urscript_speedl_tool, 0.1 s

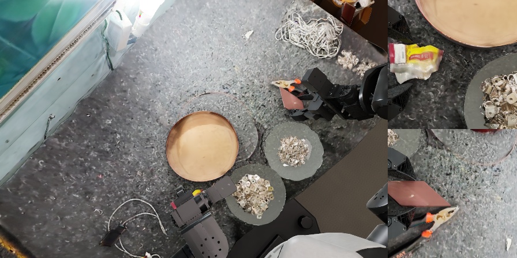R 316 1068 266, -34 91 22, 55 1 84, 45. L -12 1090 -45, 0 100 0, 52 0 -85, 71. Camera 1103, 0 98 17, 100 0 0

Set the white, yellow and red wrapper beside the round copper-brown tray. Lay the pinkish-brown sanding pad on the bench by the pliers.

speedl(in_tool([-0.020, 0.001, 0.058, 0.00, 0.00, 0.00]), a=5) # right
rq_move(241) # right
speedl(in_tool([0.000, 0.000, 0.000, -0.01, 0.02, 0.01]), a=5) # left
rq_move(52) # left
